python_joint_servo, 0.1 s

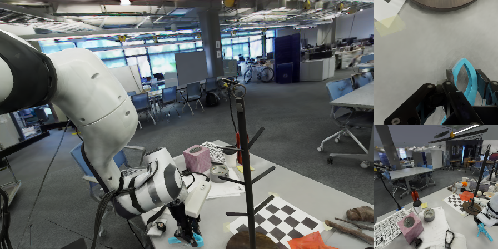R joints -14 34 14 -128 -66 158 -62, 531 11 42, 15 -21 -97, -86 -52 -1, 33. Camera 319 -423 609, 47 82 -31, 83 -54 -16
arm.servo_j([-0.249, 0.591, 0.241, -2.237, -1.146, 2.761, -1.080])
arm.gripper.move(0.033)

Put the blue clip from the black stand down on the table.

arm.servo_j([-0.229, 0.637, 0.216, -2.220, -1.183, 2.764, -1.049])
arm.gripper.move(0.000)
